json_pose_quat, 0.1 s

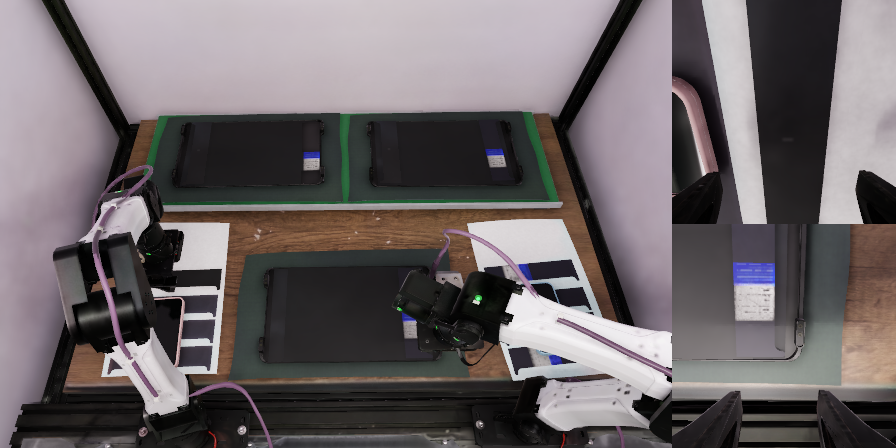R 132 -140 127, 25 -1 -97, 0 -100 1, 39. L 308 385 38, -1 -2 -100, 100 1 -1, 69. Camera -161 38 953, 54 0 -84, -2 -100 -1
{"right": {"position": [0.132, -0.140, 0.127], "rotation": [0.006, 0.992, 0.002, 0.124], "gripper": 0.039}, "left": {"position": [0.308, 0.385, 0.038], "rotation": [0.002, 0.702, 0.712, -0.009], "gripper": 0.069}}

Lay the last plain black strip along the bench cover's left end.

{"right": {"rotation": [0.007, 0.992, 0.002, 0.123], "gripper": 0.040}, "left": {"position": [0.308, 0.386, 0.036], "rotation": [0.000, 0.703, 0.712, -0.007]}}
